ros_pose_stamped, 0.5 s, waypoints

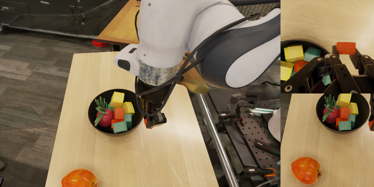R 540 36 99, 6 1 -100, -17 99 0, 28. Camera 594 339 552, -7 -66 -75, -99 10 0
pose: {position: {x: 0.5396, y: 0.0365, z: 0.0994}, orientation: {x: -0.084, y: 0.996, z: 0.004, w: 0.032}}
gripper: {position: 0.0277}

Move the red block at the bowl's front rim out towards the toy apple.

pose: {position: {x: 0.5085, y: 0.1289, z: 0.0680}, orientation: {x: -0.214, y: 0.974, z: -0.028, w: -0.070}}
gripper: {position: 0.0001}
